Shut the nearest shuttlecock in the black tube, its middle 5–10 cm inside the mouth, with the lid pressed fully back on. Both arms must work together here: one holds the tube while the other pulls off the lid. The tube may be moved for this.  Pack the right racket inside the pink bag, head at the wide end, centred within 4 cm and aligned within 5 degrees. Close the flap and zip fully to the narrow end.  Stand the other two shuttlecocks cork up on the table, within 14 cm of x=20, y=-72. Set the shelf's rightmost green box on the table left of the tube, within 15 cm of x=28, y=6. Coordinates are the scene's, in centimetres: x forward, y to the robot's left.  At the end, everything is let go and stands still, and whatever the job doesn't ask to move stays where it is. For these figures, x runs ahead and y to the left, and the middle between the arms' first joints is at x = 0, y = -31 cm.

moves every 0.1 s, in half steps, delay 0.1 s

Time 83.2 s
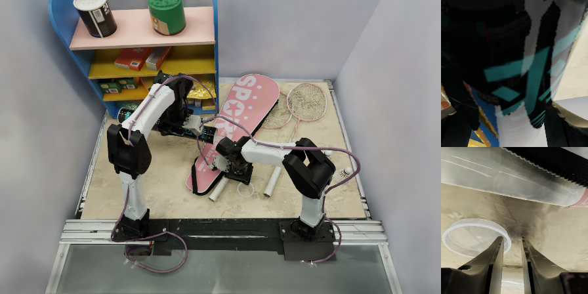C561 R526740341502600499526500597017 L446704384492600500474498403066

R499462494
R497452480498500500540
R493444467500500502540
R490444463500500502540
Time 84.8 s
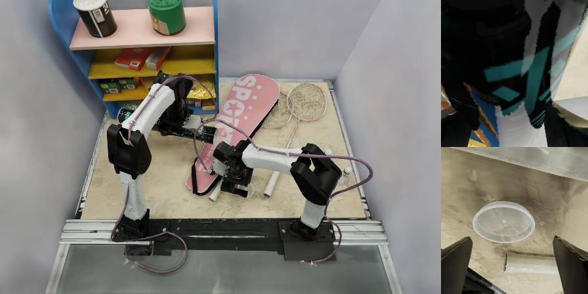C561 R525734334501600500525500597085 L446704384492600500474498403066

R497492496
hold
R492500503
R491500506
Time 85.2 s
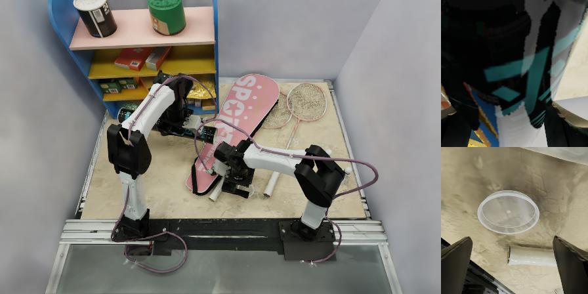C561 R526732333502600499526500597085 L446704384492600500474498403066

R491500506
R491500506
R492502503
R496504503
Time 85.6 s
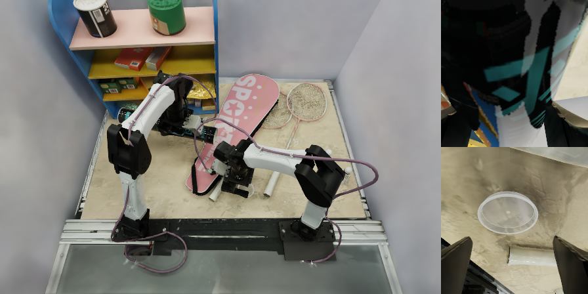C561 R525732333501600500526500597085 L446704384492600500474498403066

R498504500
R498504500
R498504500
R500518498
R499528496
R503534491
R504534489
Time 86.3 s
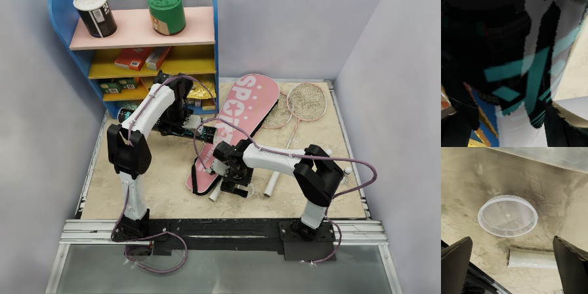C561 R524733334501600500526500597085 L446704384492600500474498403066

R510534486
R511532490
R511532490
R511534490
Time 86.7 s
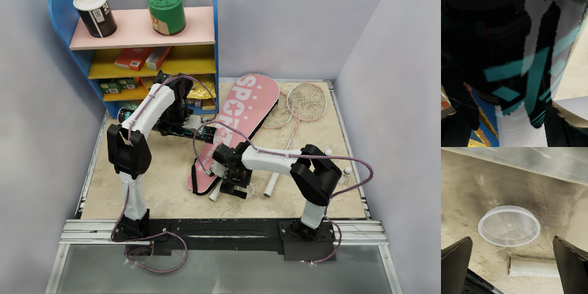C561 R523736333500600500525500597085 L446704384492600500474498403066

R513534490
R513528490
R513520490
R511516490
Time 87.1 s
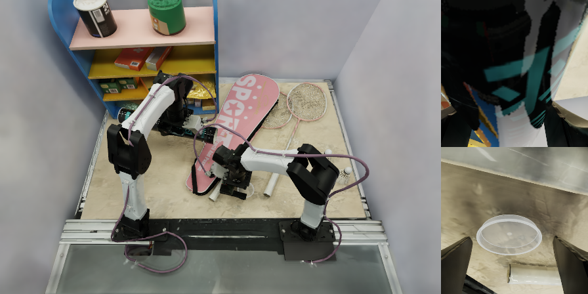C561 R523738333500600500525500597085 L446704384492600500474498403066

R513514490
R515514490
R515514490
R513512490
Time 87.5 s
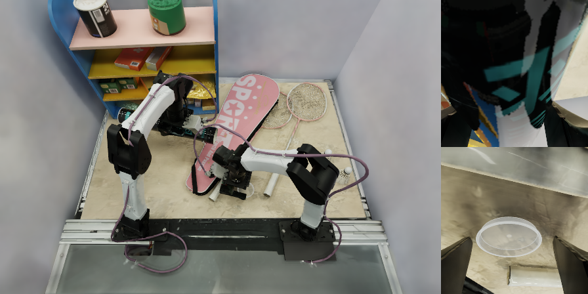C561 R524739333500600500525500597085 L446704384492600500474498403066

R507506495
R502502498
hold
hold
R502502498500500500460
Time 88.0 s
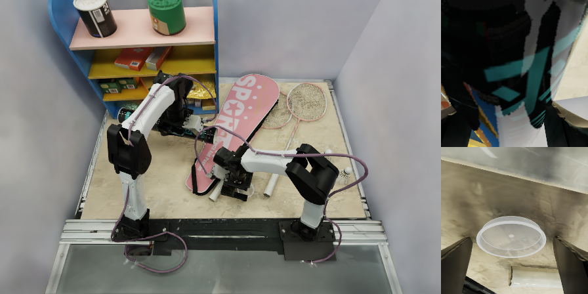C561 R525740332501600499526500597085 L446704384492600500474498403066

R502502498500500500460
R502502498500498500460
R502502498500498500460
R502502498500498500460
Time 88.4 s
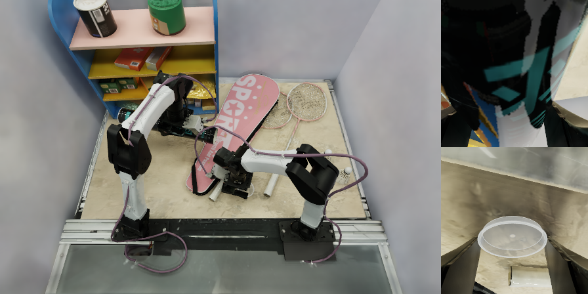C561 R525740332502600500526500597066 L446704384492600500474498403066

R502502498500500500460
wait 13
R500470500501502506490
R498440502502504512490
R489424520511516541490
R478412542521530572490
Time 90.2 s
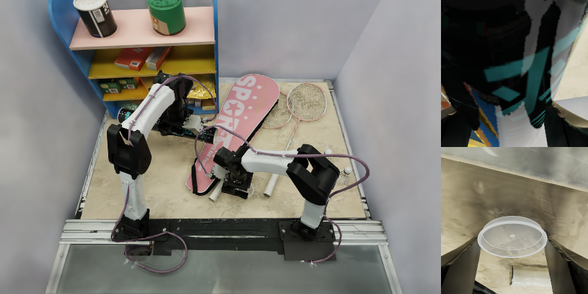C561 R524737332498600500526501596066 L446704384492600500474498403066

R469410562529538597490
R454412580536542612490
R432408596541532621490
R420400606546524626490
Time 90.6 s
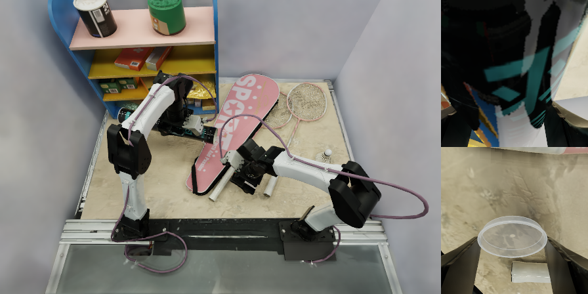C561 R525730336463592514544504590066 L446704384492600500474498403066

R411376626551510630490
R405350639559498632490
R400324648571478626490
R404312645582462619490
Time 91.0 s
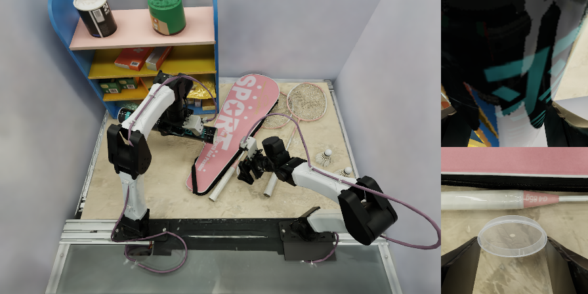C561 R518724350426558533550516585066 L446704384492600500474498403066

R408328622578458595490
R412344599573460578490
R435360573564470557490
R455368550555482540490
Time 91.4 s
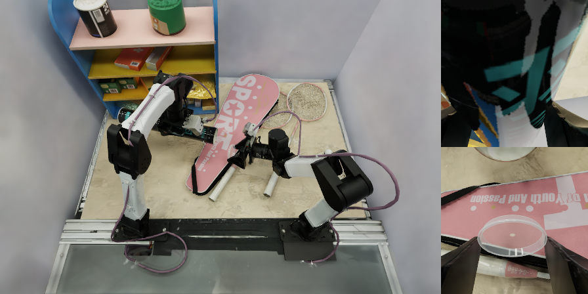C561 R507715364407522530534517593066 L446704384492600500474498403066

R478384530545490527490
R490410524533496519490
R494426525527500514490
R496432527524502512490
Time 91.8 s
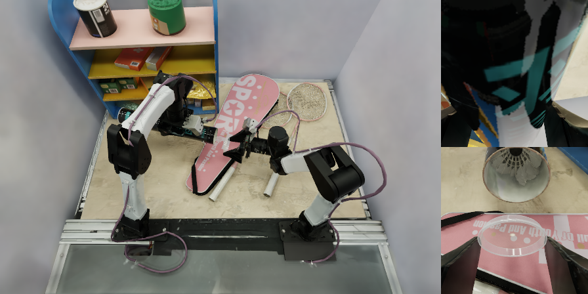C561 R503708366404508526526509596066 L446704384492600500474498403066

R498442525520502509490
R499460516513502506490
R501478508507502503490
R503494504
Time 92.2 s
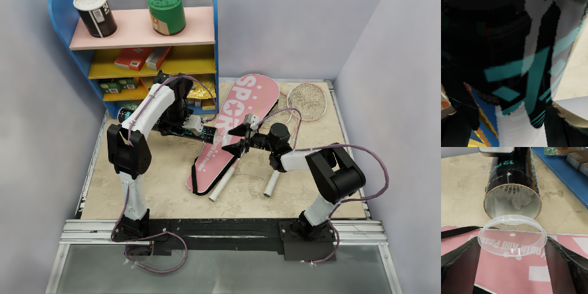C561 R502700369403501525525501597066 L446704384492600500474498403066

R504504501
R502508502
R502506502
R502508500
R502506500
R502506498
R502506498
R500506498
R500508498
R490508500
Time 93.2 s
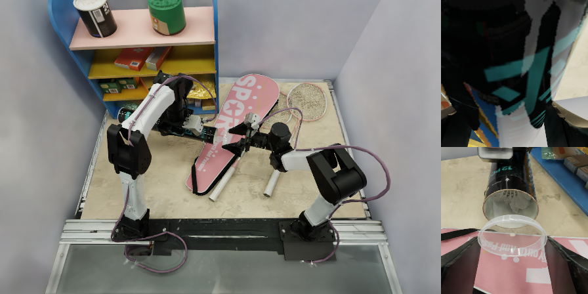C561 R502699369403500526526500597066 L446704384492600500474498403066

R480506501
R474506504
R477504506
R475506508499502496490
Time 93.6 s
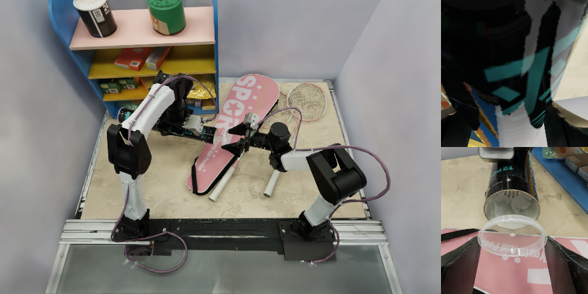C561 R501699369403501525525500597066 L446704384492600500474498403066

R475512510
R474514512
R472512513
R476516512
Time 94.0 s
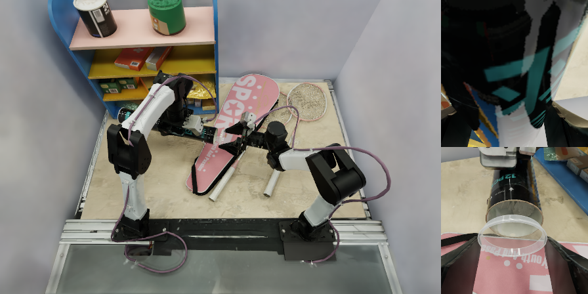C561 R498698369403501525525501597066 L446704384492600500474498403066

R482518511
R485518510
R489516510
R489516510
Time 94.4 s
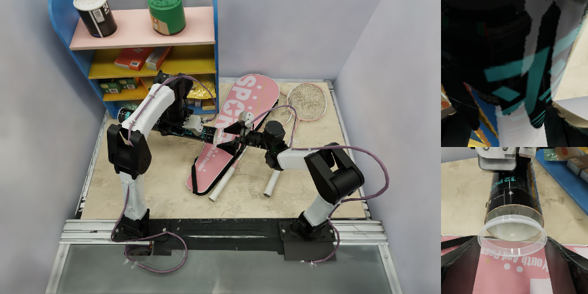C561 R497698370403502526526501597066 L446704384492600500474498403066

R489516508
R489516508
R491512506
R495506505
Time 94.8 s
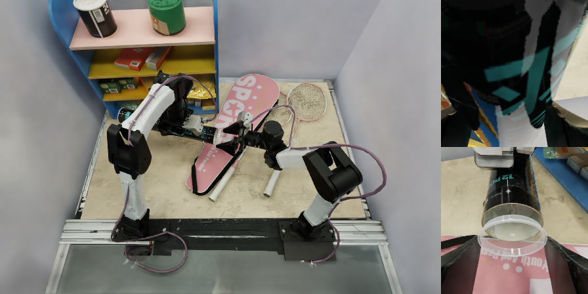C561 R496700370404503526526502596066 L446704384492600500474498403066

R496498503
R498498502
hold
hold
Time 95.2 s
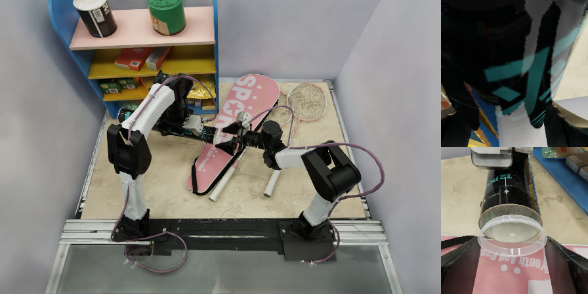C561 R496700371404503527527501596066 L446704384492600500474498403066

hold
R498498498
R494496499
R492494499
R490494500
R490496502
R492500503
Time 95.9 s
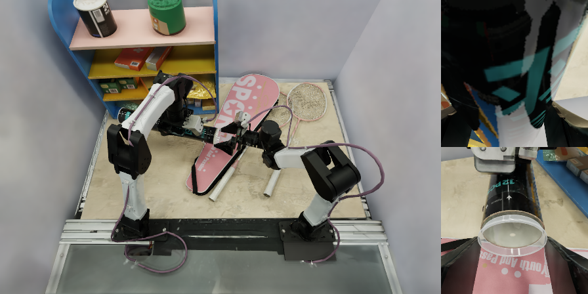C561 R494699371404502526526500597066 L446704384492600500474498403066

R492502503
R490504504
R484502503
R480500503
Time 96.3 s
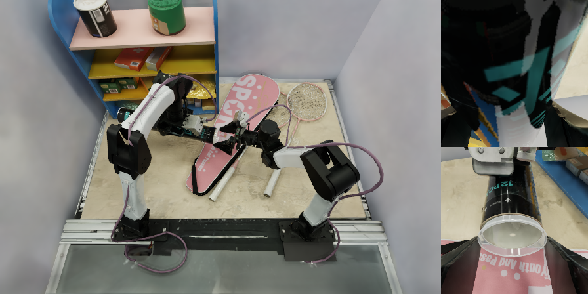C561 R493700371404503527527500596066 L446703384491600501474498403066

R476496504 L506500499
R476492504 L506500499
R482490503 L510502498
R486490500 L512502498
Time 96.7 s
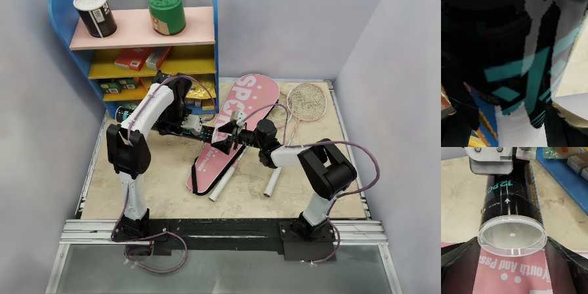C561 R491701372404504527527501596066 L444703384490599501475499403066

R488488500 L514502498497502494490
R490488500 L516502497497502494490
R490488500 L516502497497502494490
R490488500 L516502499499502494490
R495488497 L514502500499502494490
R501490496 L514504500499502494490
R503490493 L514504498499502494490
R509490493 L514504498497502494490
R515492492 L514504498
R517492489 L514502496
R517492489 L514502498
R515492490 L514504498
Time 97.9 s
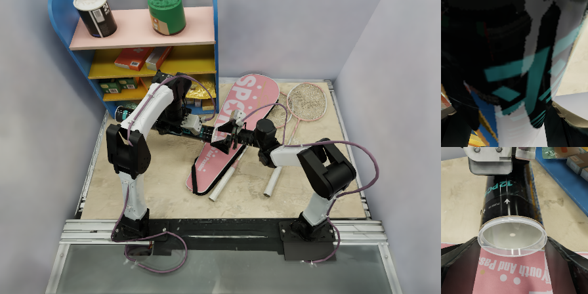C561 R491700373404504527527501596066 L444703385490599502475499403066

R514494488 L512504498
R514496488 L510506496
R512498488 L510506496
R507502491 L504506497
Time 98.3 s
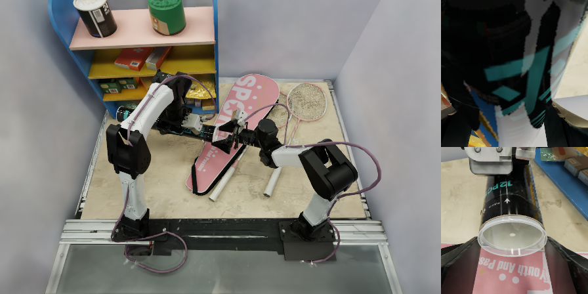C561 R492699372404503528528500596066 L446703384492600502475500403066

R503504493 L498504498
R499504496 L496504501
R499504496 L494504501
R499504496 L494502501
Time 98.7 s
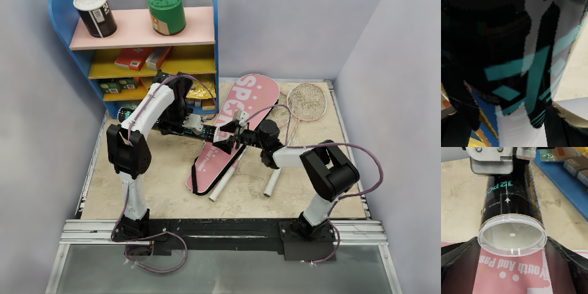C561 R493699372404502528528500596066 L447703384493600501474499403066

R497504496 L494502499
R497502496 L494500499
L494500499
L494500501
L494500501
R510502496 L494500501
R517502493 L494500501
R523502492 L494500503
R521500495 L492498503
